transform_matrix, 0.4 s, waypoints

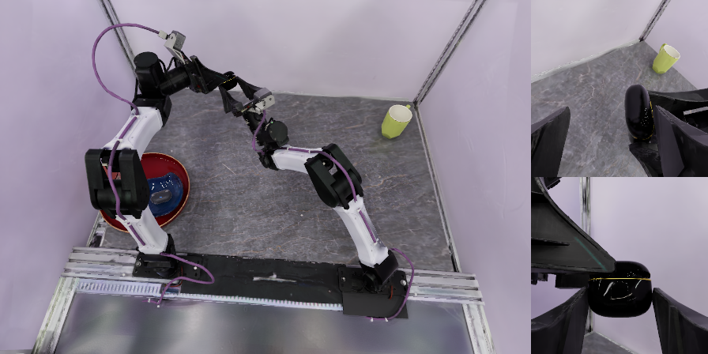R 464 147 305, 55 52 65, 68 -73 0, 54. L 485 190 322, 67 -74 1, -68 -61 40, 70. Camera -191 6 919, 50 3 -87, 7 -100 1
right matrix: -0.478 0.683 0.553 0.464 -0.443 -0.730 0.520 0.147 0.759 0.004 0.651 0.305; gripper: 0.054
left matrix: 0.292 -0.680 0.673 0.485 0.276 -0.614 -0.740 0.190 0.916 0.401 0.009 0.322; gripper: 0.070

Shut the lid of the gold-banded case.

right matrix: -0.477 0.683 0.553 0.464 -0.442 -0.730 0.521 0.147 0.760 0.004 0.650 0.305; gripper: 0.013
left matrix: 0.295 -0.676 0.676 0.488 0.274 -0.617 -0.737 0.193 0.915 0.403 0.003 0.318
